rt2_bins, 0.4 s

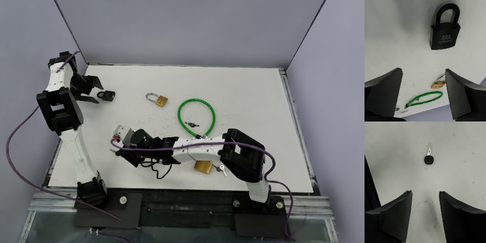R 167 205 107, 29 78 -55, 94 -35 1, 42. L 469 412 92, 21 -9 -97, 96 -15 22, 72. Camera -188 -23 925, 53 2 -85, 3 -100 -1

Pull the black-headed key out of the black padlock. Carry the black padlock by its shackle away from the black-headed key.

0 128 128 128 128 128 128 133 121 126 132 128 128 128 49
